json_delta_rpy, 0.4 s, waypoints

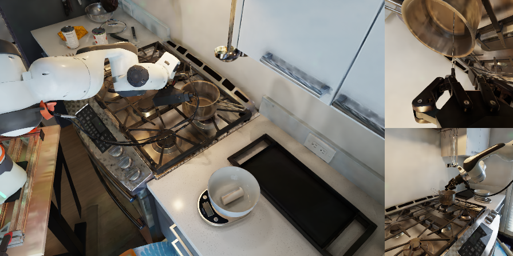R 714 245 211, 51 63 -59, -86 35 -37, 36. Camera 556 -677 940, 15 65 -74, 98 -21 1

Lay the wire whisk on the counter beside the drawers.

{"arm": {"position": {"x": 16.9, "y": 13.3, "z": 1.9}, "rotation": {"roll": 0.6, "pitch": -2.2, "yaw": 1.1}, "grip": 0.40}}
